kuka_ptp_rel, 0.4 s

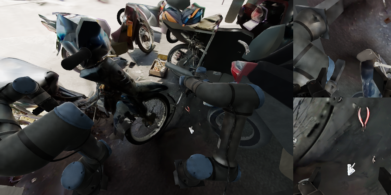R joints -97 -123 -88 -63 91 -9, 631 -537 345, -7 1 -100, 3 -100 -1, 88. L joints -41 -84 -103 -120 87 -45, 286 431 566, -35 -50 -80, 92 -3 -38, 73. Camera -111 -40 1212, 66 -4 -75, -6 -100 0

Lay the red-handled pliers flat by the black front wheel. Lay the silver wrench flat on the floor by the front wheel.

R: PTP_REL {A1 -1.61, A2 -16.12, A3 15.59, A4 -3.03, A5 -0.58, A6 -2.98}
L: PTP_REL {A1 5.29, A2 -5.45, A3 -3.31, A4 -1.84, A5 -6.60, A6 -18.43}
L: GRIP(68.5)
